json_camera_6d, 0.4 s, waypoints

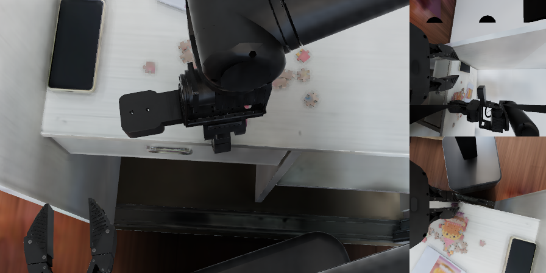R 21 -4 804, 1 25 97, -16 -95 25, 14. L -171 96 651, -14 -86 49, 99 -13 6, 50. Camera 797, 0 -25 -97
{"right": {"position": [0.021, -0.004, 0.804], "rotation": [-0.986, 0.162, -0.029, -0.165, -0.954, 0.250], "gripper": 0.014}, "left": {"position": [-0.171, 0.096, 0.651], "rotation": [-0.014, -0.495, -0.869, 0.990, -0.128, 0.057], "gripper": 0.050}}

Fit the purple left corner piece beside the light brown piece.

{"right": {"position": [0.006, -0.025, 0.798], "rotation": [-1.000, 0.004, 0.007, -0.002, -0.969, 0.247], "gripper": 0.010}, "left": {"position": [-0.171, 0.096, 0.651], "rotation": [-0.013, -0.495, -0.869, 0.990, -0.127, 0.057], "gripper": 0.050}}
